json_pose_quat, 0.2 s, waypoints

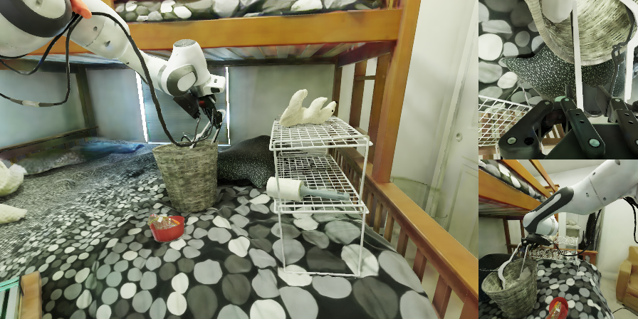R 749 392 346, 48 32 -82, -4 94 35, 35. Camera 219 -481 510, 57 77 -30, 80 -60 -1
{"arm": {"position": [0.749, 0.392, 0.346], "rotation": [0.245, 0.026, 0.953, 0.177], "gripper": 0.035}}

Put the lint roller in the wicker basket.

{"arm": {"position": [0.731, 0.342, 0.356], "rotation": [0.265, 0.098, 0.951, 0.129], "gripper": 0.036}}
